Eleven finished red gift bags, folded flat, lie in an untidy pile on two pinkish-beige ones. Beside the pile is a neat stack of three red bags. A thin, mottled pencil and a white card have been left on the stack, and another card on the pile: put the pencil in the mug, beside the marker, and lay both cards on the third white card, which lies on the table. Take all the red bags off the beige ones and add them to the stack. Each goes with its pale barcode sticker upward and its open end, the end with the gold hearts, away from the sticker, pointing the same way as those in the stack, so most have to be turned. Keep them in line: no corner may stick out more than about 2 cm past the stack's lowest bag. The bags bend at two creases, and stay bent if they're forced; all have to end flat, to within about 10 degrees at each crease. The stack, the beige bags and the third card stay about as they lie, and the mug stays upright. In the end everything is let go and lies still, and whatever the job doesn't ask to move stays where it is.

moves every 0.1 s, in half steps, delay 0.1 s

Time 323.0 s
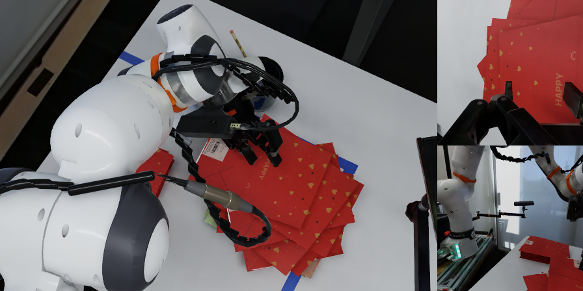C566 R520772360547574452432565533061e457659295

R427526543482516502500
R423530546482516504500
R419532546482518504500
R413534548480520504500
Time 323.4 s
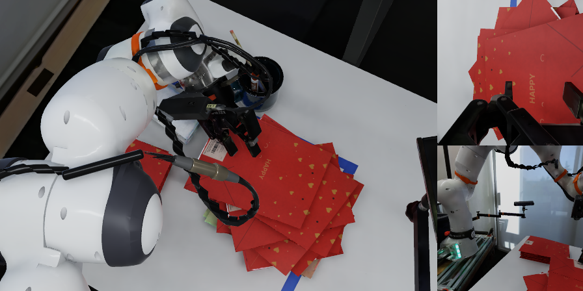C566 R510772365544570444433568532061e454665302

R423532544484516504500
R429536541484516504500
R435536535486514504500
R441536531486514504500
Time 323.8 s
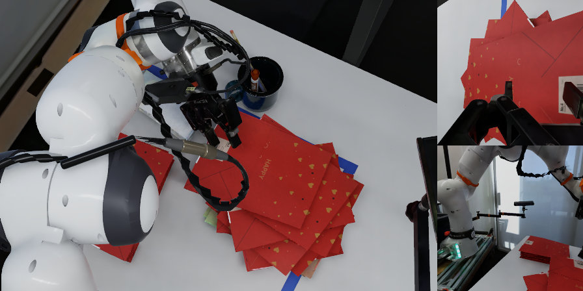C566 R501774370541566437435569531061e452673308

R445534529488512504500
R448532525490512504500
R452532521490510504500
R456530517492510504500
